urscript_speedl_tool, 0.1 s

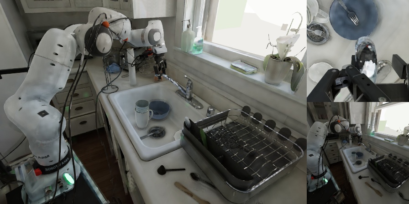R 57 456 1025, 15 99 -6, 50 -2 87, 60. Camera 589, 0 55 84, 100 0 0

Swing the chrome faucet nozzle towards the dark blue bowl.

speedl(in_tool([-0.002, -0.004, 0.002, 0.00, 0.00, 0.00]), a=5)
rq_move(82)
